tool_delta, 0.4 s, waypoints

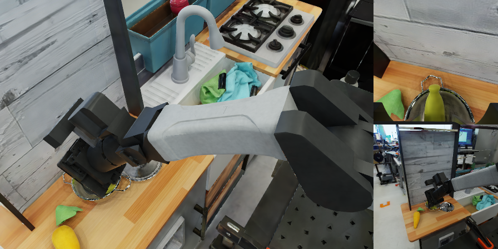R -183 578 315, -66 73 17, 33 8 94, 48. Camera 603, 0 78 62, 100 0 0

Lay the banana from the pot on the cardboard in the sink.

R502499504500501500499
